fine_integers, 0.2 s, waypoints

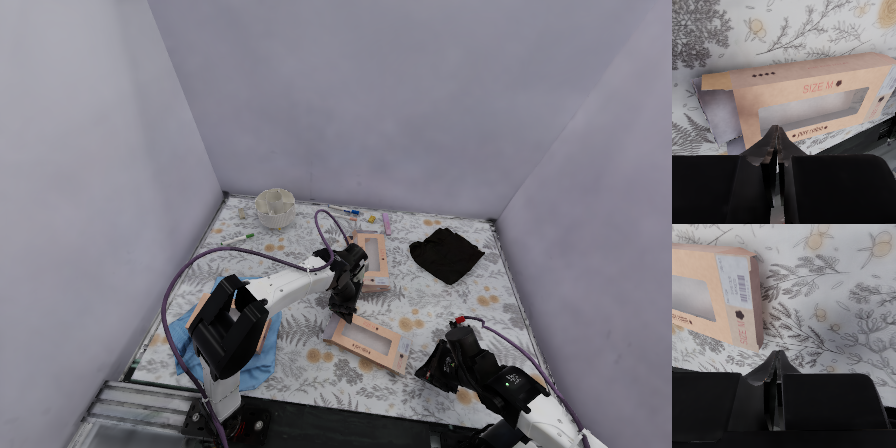R 150 -158 51, 40 33 -86, -26 -85 -45, 0. L 262 32 68, 4 -34 -94, -27 -91 32, 0. Camera -42 64 805, 66 4 -75, 10 -99 3
15025,-15806,5055,-26411,4885,-4774,0,26164,3164,6759,27730,-3674,1209,0

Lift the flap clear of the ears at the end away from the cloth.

17159,-16218,5516,-26267,5275,-6018,0,25212,2821,7005,27342,-3813,619,0
